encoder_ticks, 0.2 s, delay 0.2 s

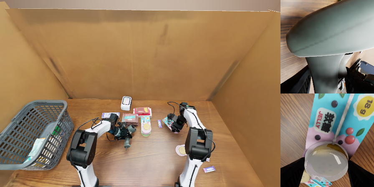R joints -10 117 95 -68 -6 -62, 391 -300 98, 4 9 -99, 78 -63 -3, 69. L joints -10 108 66 -43 43 -13, 316 73 79, -6 -67 -74, 5 -74 67, 50. Camera -45 -14 913, 71 0 -71, 1 -100 1
1934,3377,3126,1269,1979,1339,69,1935,3282,2797,1563,2533,1900,50

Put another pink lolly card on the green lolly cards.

2109,3342,3141,1172,1814,1469,63,1938,3282,2779,1573,2546,1910,43
